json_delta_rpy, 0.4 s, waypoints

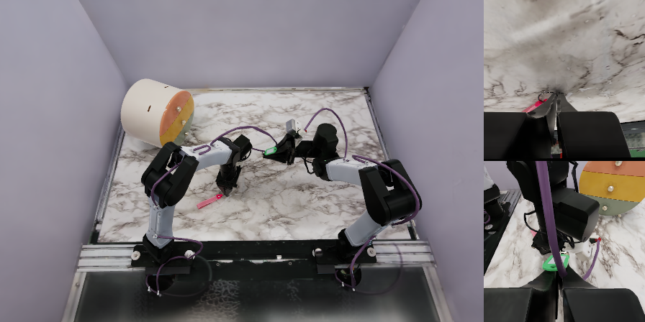R 292 -47 189, 5 100 -1, 100 -5 -2, 2. L 235 93 13, -1 -1 -100, -32 -95 1, 4. Camera -173 44 954, 50 -1 -87, -2 -100 0

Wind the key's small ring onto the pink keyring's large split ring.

{"right": {"position": {"x": 0.0, "y": 0.0, "z": 0.1}, "rotation": {"roll": 0.0, "pitch": 0.1, "yaw": 0.0}, "grip": 0.00}, "left": {"position": {"x": 0.5, "y": 2.1, "z": 25.7}, "rotation": {"roll": 0.8, "pitch": 0.0, "yaw": 0.0}, "grip": 0.00}}
